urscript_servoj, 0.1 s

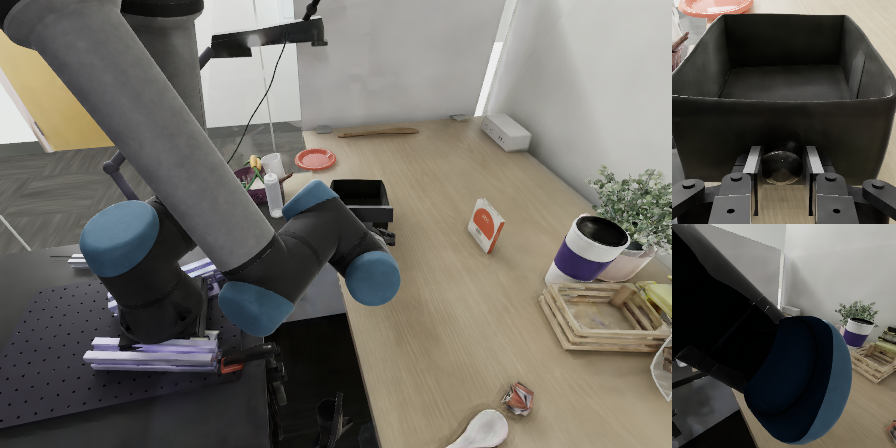R joints -221 -79 135 -106 -39 -137, 421 66 75, 19 85 -49, 97 -22 0, 22. Camera 253 -451 577, 16 73 -67, 98 -22 0
servoj([-3.8522, -1.3812, 2.3565, -1.8495, -0.6879, -2.3974])
rq_move(189)

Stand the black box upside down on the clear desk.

servoj([-3.8236, -1.4682, 2.3211, -1.8474, -0.7574, -2.3021])
rq_move(255)
